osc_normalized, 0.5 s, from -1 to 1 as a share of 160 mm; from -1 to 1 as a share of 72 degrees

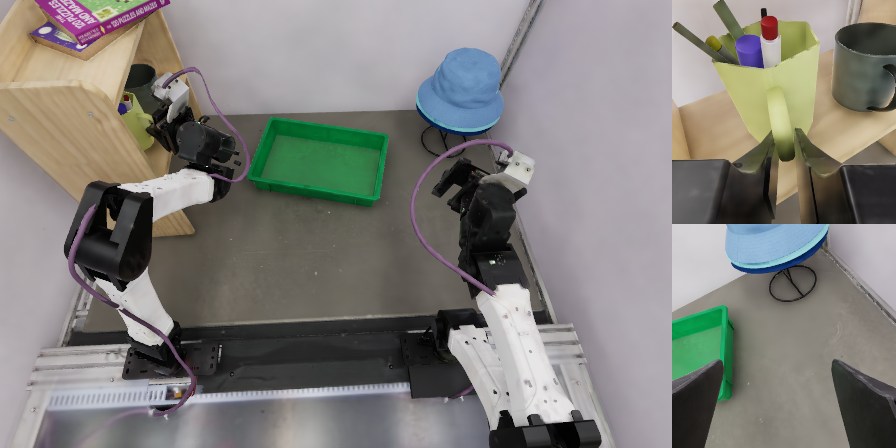R 282 -342 262, 94 -31 -17, -34 -89 -29, 86. L 430 321 297, 47 88 8, 88 -47 -4, 11. Camera -164 -40 861, 51 -3 -86, -5 -100 1

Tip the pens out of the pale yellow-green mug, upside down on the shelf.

[0.000, 0.000, 0.000, 0.000, 0.000, 0.000, -1.00, -0.001, 0.001, 0.002, 0.001, 0.002, -0.001, 1.00]
